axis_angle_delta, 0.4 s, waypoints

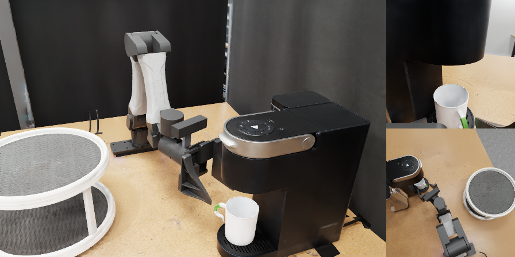R 449 85 110, 92 38 -4, 38 -92 0, 74. Camera 1026 -206 603, -83 32 -45, 35 93 1

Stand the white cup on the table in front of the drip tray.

position: 3.9 1.6 -1.6; rotation: -0.11 0.97 -0.20 1.8; gripper: 7.4
